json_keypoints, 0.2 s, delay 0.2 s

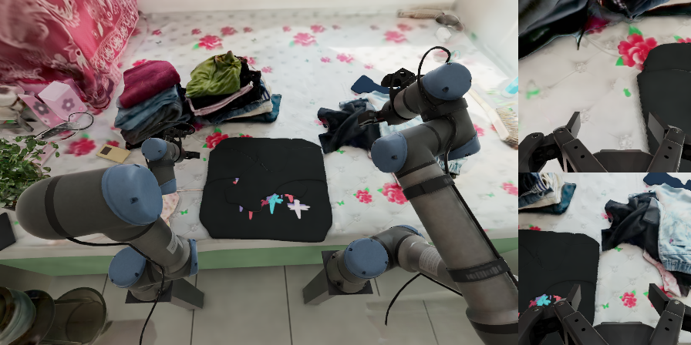R 371 -421 413, 48 1 -88, 3 -100 0, 88. L 495 275 104, 54 -9 -84, -10 -99 4, 88. Camera -186 -26 992, 55 -2 -84, -4 -100 0
{"right": {"points": [313.5, -422.7, 517.8, 369.6, -367.3, 412.6, 373.1, -474.9, 412.8]}, "left": {"points": [430.6, 285.2, 205.1, 489.8, 221.0, 106.7, 500.1, 328.0, 102.0]}}

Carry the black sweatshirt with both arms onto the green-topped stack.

{"left": {"points": [396.7, 236.2, 158.2, 457.4, 168.7, 63.1, 469.3, 275.4, 55.8]}}
